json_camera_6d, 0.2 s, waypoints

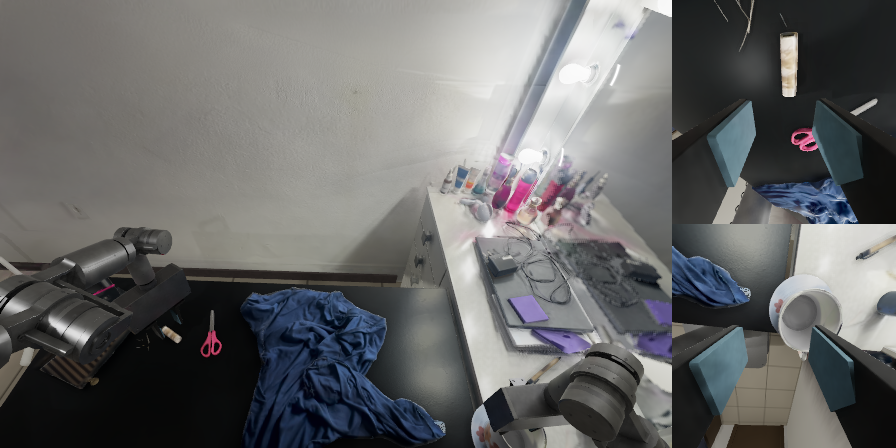R 327 361 582, -1 69 72, 100 -6 6, 48. L -432 262 825, 1 82 58, 53 -49 69, 44. Base. Camera 838, 1 -69 -72
{"right": {"position": [0.327, 0.361, 0.582], "rotation": [-0.086, -0.721, 0.687, 0.996, -0.059, 0.063], "gripper": 0.048}, "left": {"position": [-0.432, 0.262, 0.825], "rotation": [-0.846, -0.303, 0.438, 0.533, -0.494, 0.687], "gripper": 0.044}, "base": [0.000, 0.000, 0.000]}

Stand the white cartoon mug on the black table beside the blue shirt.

{"right": {"position": [0.326, 0.361, 0.585], "rotation": [-0.088, -0.725, 0.683, 0.996, -0.058, 0.066], "gripper": 0.048}, "left": {"position": [-0.436, 0.264, 0.827], "rotation": [-0.843, -0.313, 0.436, 0.537, -0.485, 0.690], "gripper": 0.044}, "base": [0.000, 0.000, 0.000]}
